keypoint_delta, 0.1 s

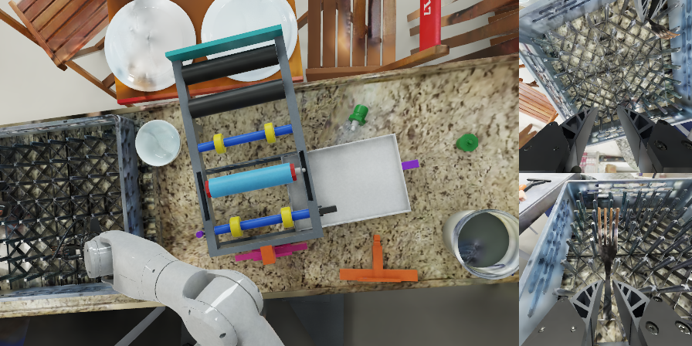R -567 999 -194, -63 77 -6, -9 1 100, 15. L -714 867 -61, -14 99 3, -24 0 -97, 42. Camera 1101, -12 99 0, 99 12 0

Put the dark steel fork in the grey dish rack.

R504491500501499488499499511 L500500500493500473507500528
